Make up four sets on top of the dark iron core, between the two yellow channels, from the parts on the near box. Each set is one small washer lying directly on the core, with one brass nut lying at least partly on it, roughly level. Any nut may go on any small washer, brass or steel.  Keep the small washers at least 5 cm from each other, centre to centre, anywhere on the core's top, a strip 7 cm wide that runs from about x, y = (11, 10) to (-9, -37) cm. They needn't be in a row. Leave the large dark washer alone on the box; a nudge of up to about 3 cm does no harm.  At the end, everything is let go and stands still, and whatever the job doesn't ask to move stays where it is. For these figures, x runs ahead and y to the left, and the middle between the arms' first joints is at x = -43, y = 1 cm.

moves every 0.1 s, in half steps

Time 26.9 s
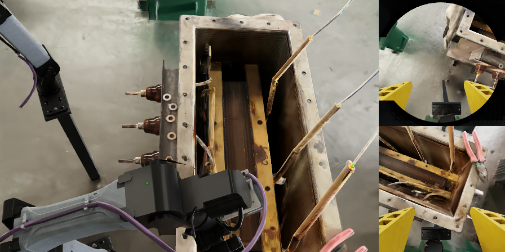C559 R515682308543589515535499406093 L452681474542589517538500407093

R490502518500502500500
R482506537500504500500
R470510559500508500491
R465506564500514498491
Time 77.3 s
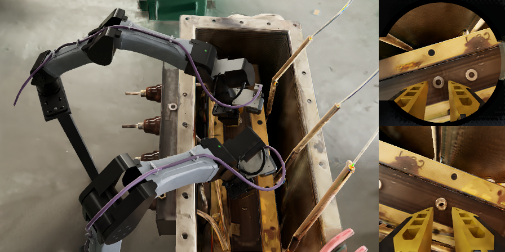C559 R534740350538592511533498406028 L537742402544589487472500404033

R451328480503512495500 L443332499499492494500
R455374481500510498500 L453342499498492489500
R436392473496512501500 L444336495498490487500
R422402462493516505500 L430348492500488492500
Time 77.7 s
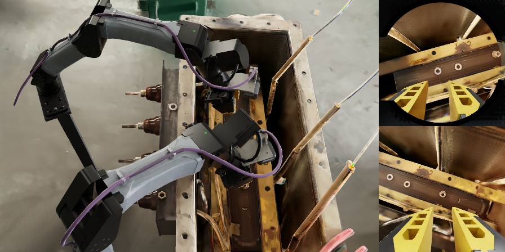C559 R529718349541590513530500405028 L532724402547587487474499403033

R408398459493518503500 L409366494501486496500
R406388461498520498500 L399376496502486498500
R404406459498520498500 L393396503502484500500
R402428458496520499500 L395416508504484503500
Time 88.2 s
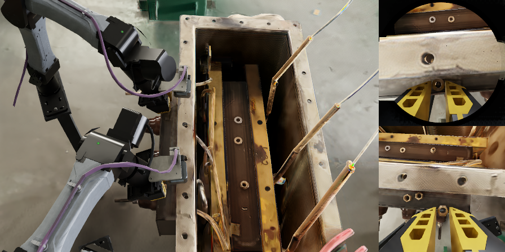C559 R484709338547588504507501400018 L487719400540592499492502400021

R499408494493498503490 L486366497496498491490
R512432502491492504490 L511360498493498484490
R528450514489488504490 L524374505493498484490
R544472527489482504490 L540406512496500487490
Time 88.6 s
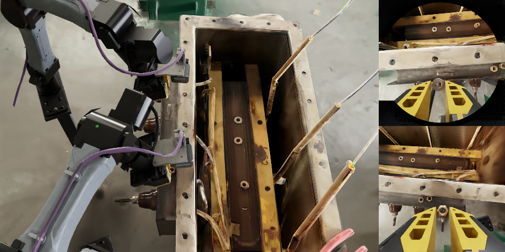C559 R488698341547588504509500400018 L488703400542590498492501400021

R553484541491478504490 L558436518498500491490
R559492550495474503490 L573470521
R564492559502472502490 L582482520
R570492569506472499490 L582484516497506493490
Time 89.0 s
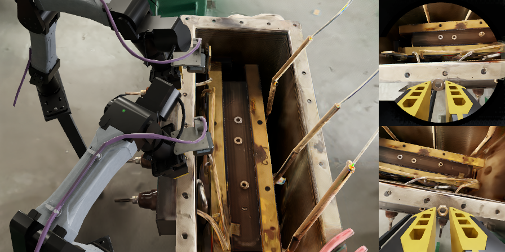C559 R496699344543590502517494402018 L496701404541591500495503400021

R575492572509472498490 L587482513494506489490
R577496574509472496490 L585486513494506489490
R579500573511472496490 L587490513494506489490
R577504574511472494490 L587496513496506487490
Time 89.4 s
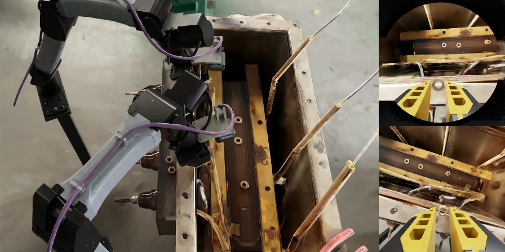C559 R508701353541591506529494404018 L509705409540592500495502400021

R577504576511474494490 L585502515496506487490
R574510578511474494490 L578508516496506487490
R574514580513472494490 L580510516494506487490
R566524578513472494490 L578514517494506487490
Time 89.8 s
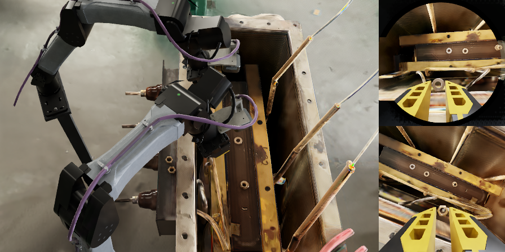C559 R518707361539591511539494408018 L518712413537593501495503400021

R559530581513472494490 L578516517495506485490
R551536583513472494490 L575522515495506483490
R548540585514472493490 L575524513494506480490
R545544580514474493490 L578528509494506476490
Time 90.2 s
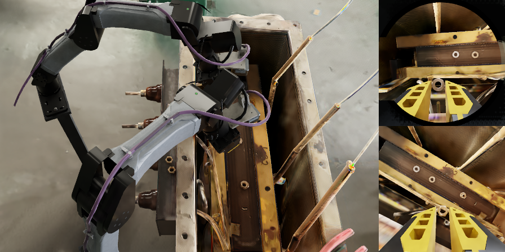C559 R524716370536592515550494414018 L523721418535594500495502400021

R542548576514476493490 L576536509494506478490
R537558569514480493490 L572550506496506481490
R533562562511484494490 L571550502496506481490
R523550547511488496490 L562532496496504479490
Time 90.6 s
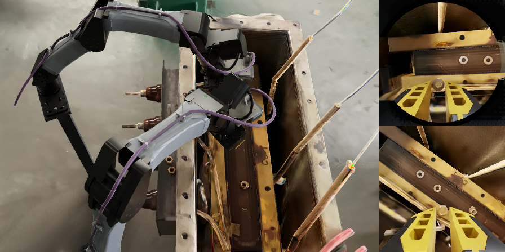C559 R529726377536591520557495418018 L528732420535594500494502400021

R520548541509490498490 L560518494494504478490
R518542534511492498490 L559508491494504476490
R518542532509494498490 L557508491494504478490
R515542527509496498490 L552512494496504481490
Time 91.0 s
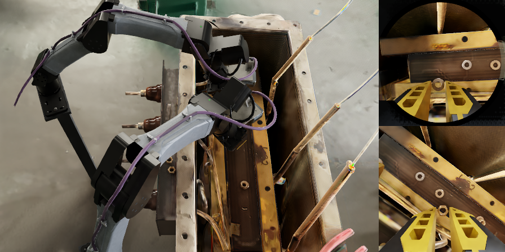C559 R531732380536591522560496420018 L531737420537593499494502400021

R514532523509496498490 L548508495495504483490
R512526521509498498490 L546504495497504483490
R514522521508498500490 L544500494497502483490
R513526519506498499490 L544498494498502481490
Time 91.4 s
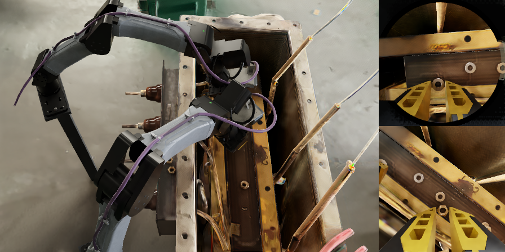C559 R531735381537590523560496420018 L532740420536593499494502400021

R511530518 L542498494496502481490
R511528516506498499490 L542500494497502483490
R511526516506498499490 L542496494497502483490
R509520514506498499490 L544488494496502481490
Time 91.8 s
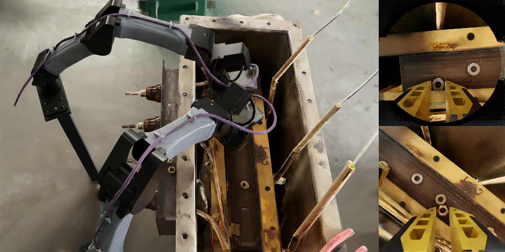C559 R532737382537590523560496420018 L532743420536593499494502400021

R507516514 L544482494496502481490
R506512511 L542478494496502481490
R506512509 L540480494498502481490
R506512509 L540480494495502483490
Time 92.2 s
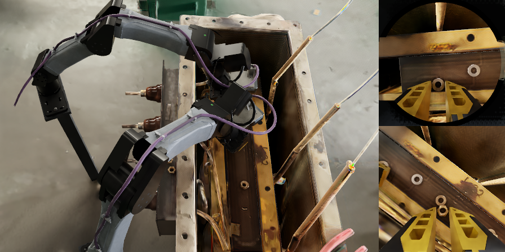C559 R532738382537590524560496420018 L533743420537593499494502400021

R506512509 L540480494497502483490
R504510509 L536482495497502483490
R503508507 L529480496497502485490
R501504504 L521480498498502489490
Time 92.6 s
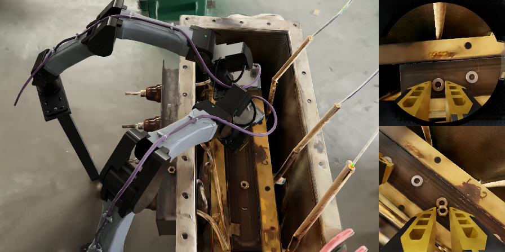C559 R533739383537589526561498421018 L536743419542591498493501400021

L513484498499502494490
L506488499
L502494500
hold
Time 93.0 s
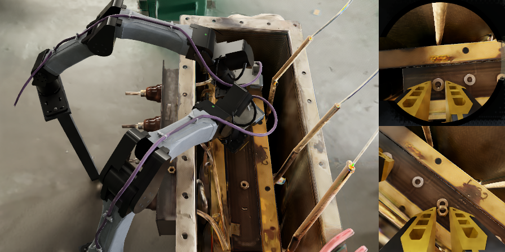C559 R533739384537589526561498421018 L538741419544590497492501400021

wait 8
R505510503 L500510500
R512518511 L504520499
R510520510 L504522499
R512510511 L504522499
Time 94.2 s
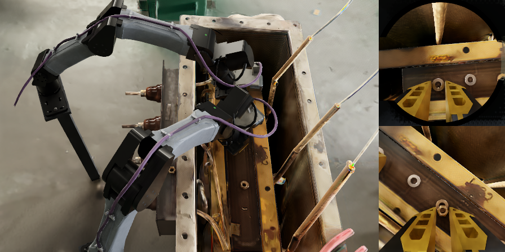C559 R533742383536590525561498421018 L538742419544590497492501400021

R510500510502500498514 L504520499500500500514
R508500510502500498510 L504514499500500500512
R507500507502500498508 L504514499500500500511
R502498509 L504514499
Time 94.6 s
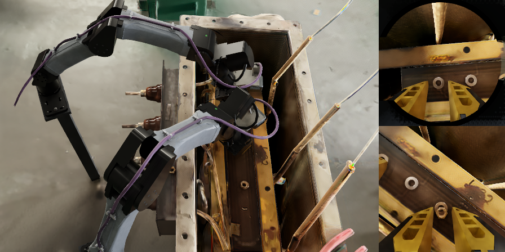C559 R534743384536590525560498420028 L538742419543590497492501400033

R500496508 L504514499
R500496508 L502512498
R497480505 L498486498
R494466501 L493462496
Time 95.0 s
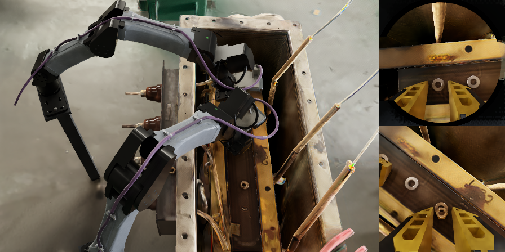C559 R535743384536590525560498420028 L538744419543590497492501400033

R490446490500502500500 L482430486499500496500
R484426478 L472402476
R477402463502506498500 L458370457499504494500
R478406465505506497500 L465370460500504492500
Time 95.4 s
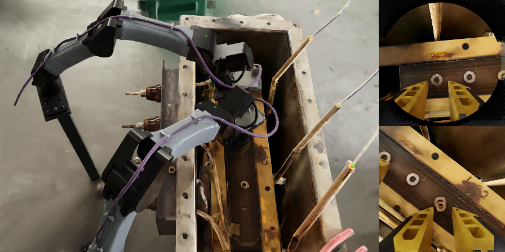C559 R533739382536590524560498420028 L536740417542591497491501400033

R478394457505508495500 L458348445498504487500
R471402439503510496500 L451348437498502487500
R463410421500514500500 L436352432498502491500
R467430432498514502500 L445380450499500494500
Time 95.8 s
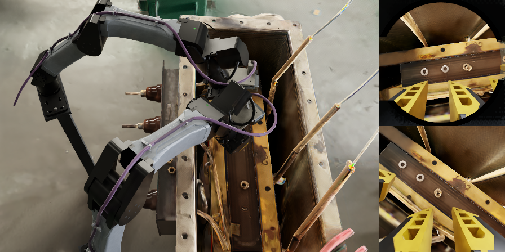C559 R531728378538589526559498420028 L532727408545589493486499401033

R467434432500514500500 L443390456501500494500
R465440430498514502500 L439398459501498494500
R461440421498516502500 L433400458503498495500
R461434419500518500500 L428394453503498495500
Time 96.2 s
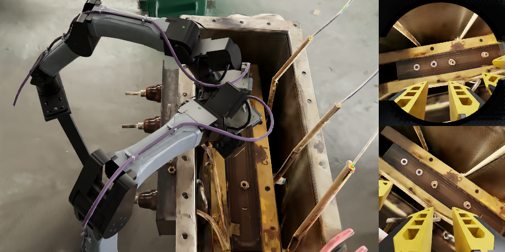C559 R526719370539589526556499417028 L526717398546588491482499402033

R459436418500518498500 L424396450503498495500
R459444418498518498500 L423404456503498495500
R459450418496518497500 L420414462503496495500
R459454418496518497500 L417418465503496496500
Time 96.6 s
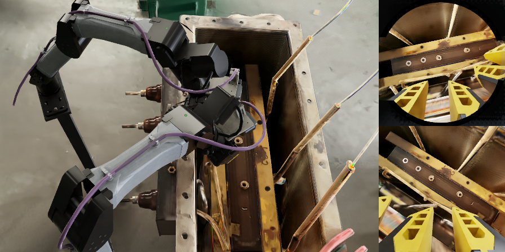C559 R521712362541588525553500415028 L517708387547588488478498402033

R459458417496520499500 L413430466503496496500
R457458416496520497500 L411444468504496501500
R457462416496520497500 L409456468506496501500
R454464415496518497500 L411458466506496501500
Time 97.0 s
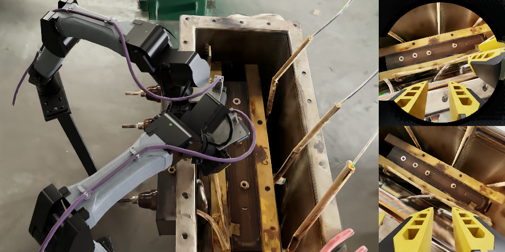C559 R517707354543587524549500413028 L509704379546588487476498403033

R454468413496520499500 L411462468506496499495
R454470413496520499500 L412462468504496499495
R452474415496520499500 L416466469505496497500
R450478415496518499500 L420468470503496495500
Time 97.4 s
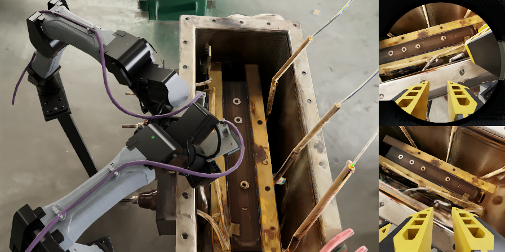C559 R511702344545587522544501410028 L496704367544589486472499404028

R448480414495518497500 L425482469503496495500
R449484417495518497500 L434488471501496494500
R460488433494516499500 L459480482500494490500
R463492438496516499500 L477486491498492487500
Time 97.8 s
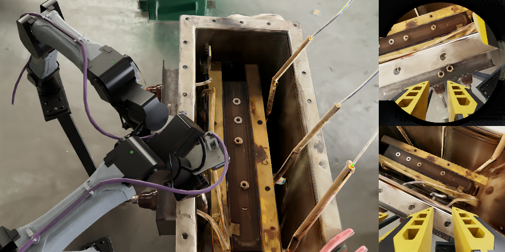C559 R505700337547586521541500409028 L487708361541590487469500405028

R467496440496516501500 L490488498496492487500
R465496440496516499500 L492494500498492487500
R470492447496514499500 L492484498496494487500
R473494452496514499500 L494478499497494485500
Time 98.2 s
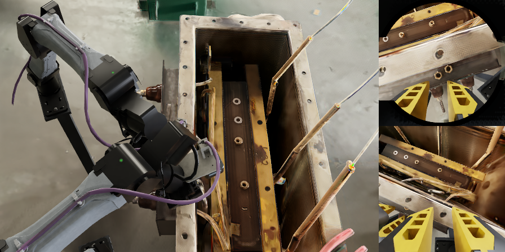C559 R502699332547586520538501407028 L486713359541590487469500405028

R474498454494514499500 L497474504496494487500
R474498454494512499500 L498472508496494487500
R474498454496512497500 L498470510496494487500
R476496457496512497500 L498474512498494489500
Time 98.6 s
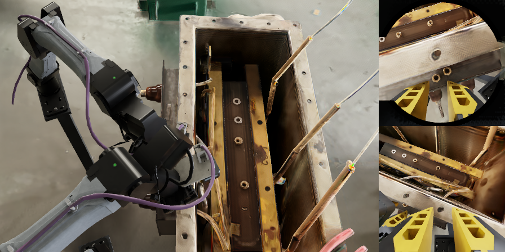C559 R500699330547586519537500407028 L487716358542590487469500405028

R476498457496512497500 L498472512498494489500
R480498459496512499500 L498468510498494487500
R483500464496512499500 L496468511498494489500
R486500469496510499500 L495466513500494490500
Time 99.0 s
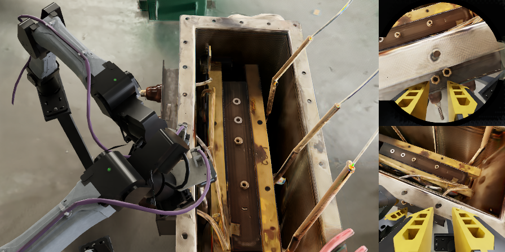C559 R498698328548586518535500406028 L487717358542590486469500405028

R487500471496510499500 L493464513500494490500
R487500471496510499500 L493464515500494490500
R489498471496510497500 L493464515500494490500
R491498476496508497500 L494466511498494491500
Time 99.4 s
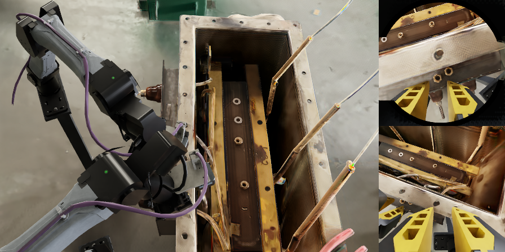C559 R497698326548586517533500406028 L487715359544589487471501404028

R495500485496506499500 L497472505497496493500
R498502491 L497486504
hold
L498508500
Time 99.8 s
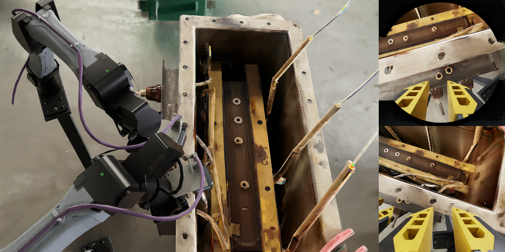C559 R496698324549586514531498405028 L487711359547587487472500404028

L498508500
R501500504 L498506498
R501500504 L500506498
R501500504 L500504498
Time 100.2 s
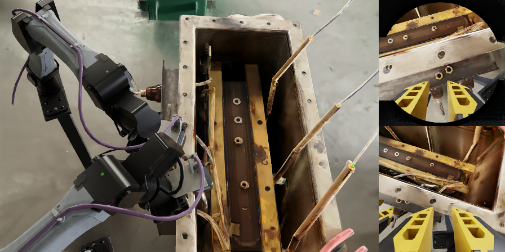C559 R496698324549586514531498405028 L487712359547587487472500404028

hold
hold
hold
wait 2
L505512497500502500495
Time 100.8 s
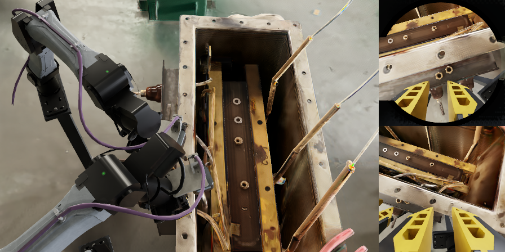C559 R497699324549586514531498405028 L487712359547587487472500404028

L509518496500502500495
L509522496
L511524496
L511528498
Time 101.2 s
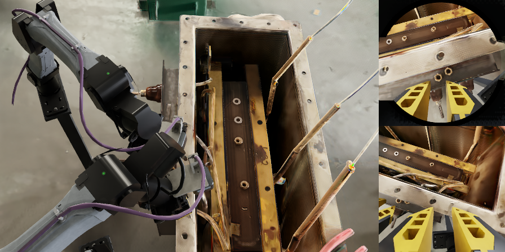C559 R497699324549586514531498405028 L487713359548587486472500404024

L510530500
L512532502
L512532502
L510528502
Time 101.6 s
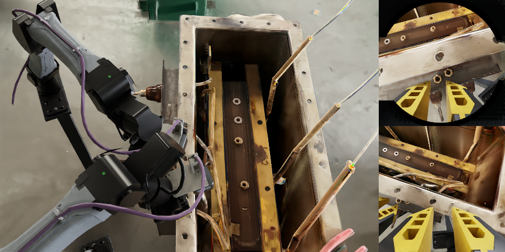C559 R497699324549586514531498405028 L488714358548586486472499404024

L507526504
L507522504
L507522504503502505500
L507520504
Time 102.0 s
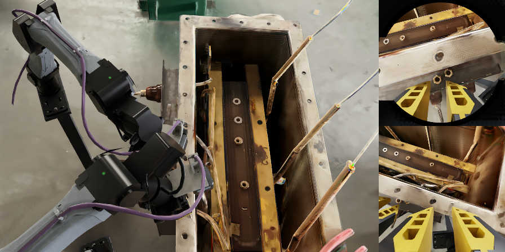C559 R497699324549586514531498405028 L488715358548586486472499404024

L507520504503502505500
L505520503
L504516501
L500508498
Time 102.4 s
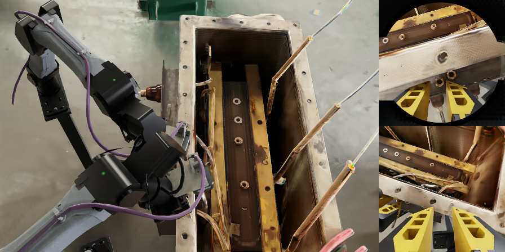C559 R497698324549586514531498405028 L489717359547587487472501404024

hold
hold
hold
hold
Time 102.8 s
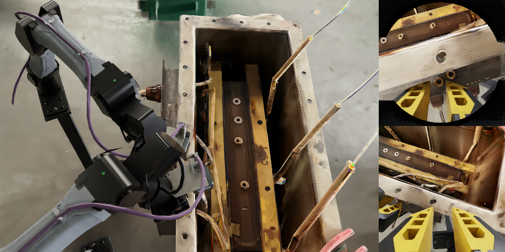C559 R497698324549586514531498405028 L489718359546588486471500404024

L500502500
L500506500
L500510500
L500514500
L498514502
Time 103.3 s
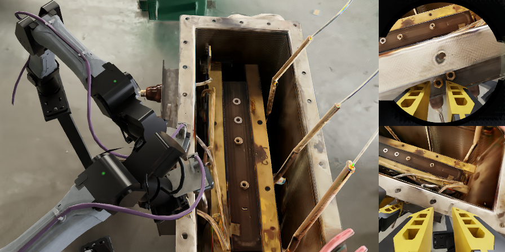C559 R497698324549586514531498405028 L489718359547587486471500404024

L498510502
L498508502
L498506502
L498506502
L498506502
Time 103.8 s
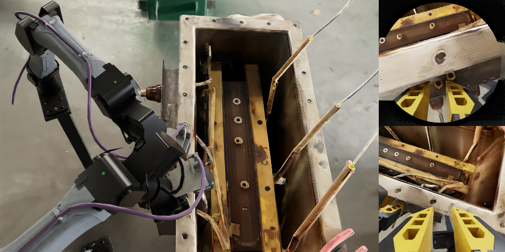C559 R497698324549586514531498405028 L489719359547587486471500404024

L498506502
hold
hold
hold
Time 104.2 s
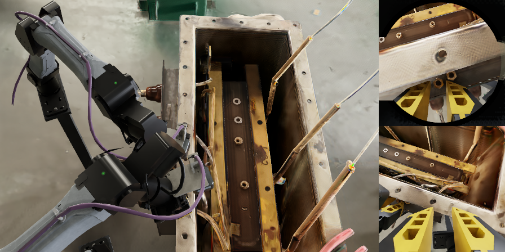C559 R497698324549586514531498405028 L489720359546588486471500404024

hold
L500498500500500500476
L500498500500498500476
L500498500500500500483
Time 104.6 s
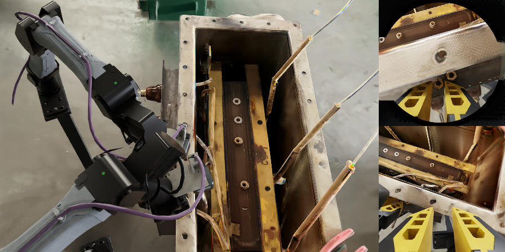C559 R497698324549586514531498405028 L489720359546588486471500404018

L500498500500500500483
L500498500500500500483
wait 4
L494484501
L490468500
L484440501
L479412502
L479424504
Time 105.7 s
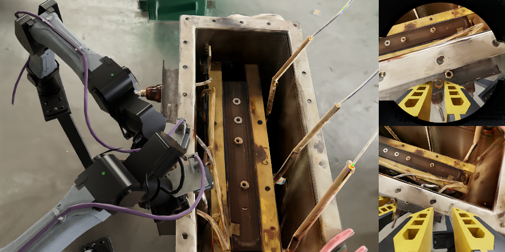C559 R497698324549586514531498405028 L489711358548587485471499404017

L480428510
L480432518507498505490
L499436535505498503490
L515452550507498505490
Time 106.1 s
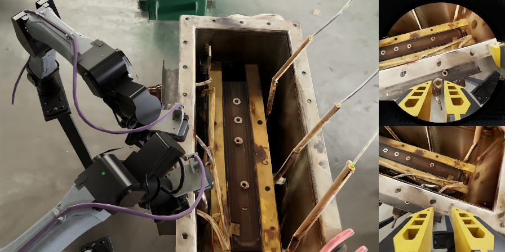C559 R497698324549586514531498405028 L489700358550585483471497404017

R490498518502504498500 L527486571511500508490
R482494539503506496500 L543498580508500510490
R472492560501510494500 L546508578509504508490
R471492562499518494500 L548506569505506507490
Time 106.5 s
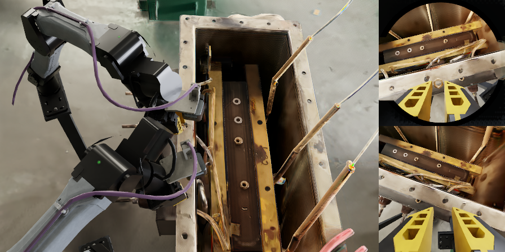C559 R493697333549585517533500406028 L498699371548587488476500403017

R470500557499526494506 L545508560503508505490
R472508549497532493506 L548508556501510504490
R479516533497530493505 L550512555502510502490
R488520518495528493500 L553512553500510502490
